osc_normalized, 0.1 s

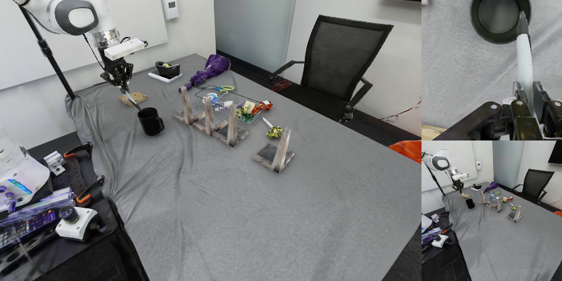R 414 119 206, -1 -5 -100, -95 -31 3, 14. Camera 263 -713 611, 40 62 -68, 81 -59 -6

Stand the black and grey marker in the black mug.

[0.042, -0.046, -0.067, 0.103, 0.027, 0.000, 0.99]
